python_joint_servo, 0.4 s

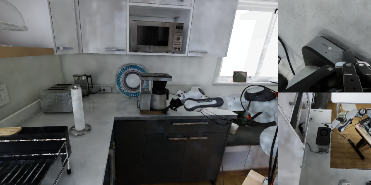R joints -68 80 64 -78 -55 164 -80, 812 -305 216, 76 14 -64, -63 43 -65, 0. Camera 62 627 716, 76 -58 -30, -60 -80 3
arm.servo_j([-1.188, 1.401, 1.109, -1.359, -0.959, 2.858, -1.398])
arm.gripper.move(0.000)

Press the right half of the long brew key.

arm.servo_j([-1.199, 1.422, 1.118, -1.348, -0.945, 2.844, -1.440])
